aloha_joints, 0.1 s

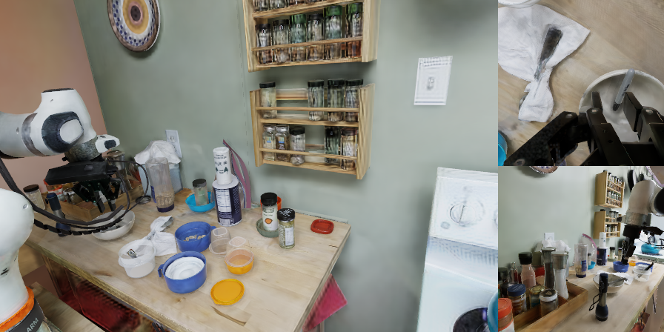R joints 23 -24 7 -165 4 151 -9, 333 185 137, 15 7 -99, -58 81 -3, 25. Camera -72 -607 516, 77 53 -35, 54 -84 -8
[0.408, -0.415, 0.123, -2.878, 0.074, 2.629, -0.163, 0.29]

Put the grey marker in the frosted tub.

[0.425, -0.324, 0.159, -2.853, 0.099, 2.726, -0.097, 0.29]
